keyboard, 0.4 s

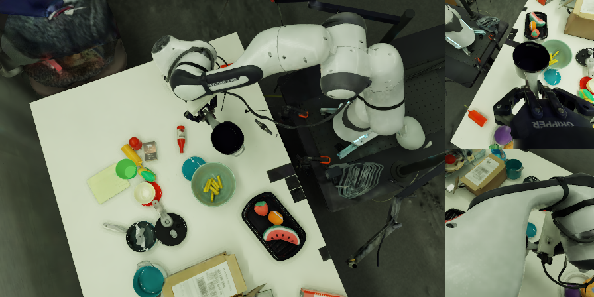R -44 1246 377, 38 84 -39, -73 2 -68, 26. Camera 1452, 0 98 21, 100 0 0

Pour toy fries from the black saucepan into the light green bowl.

> d18 f82 w25 k4 q1 l3 x26
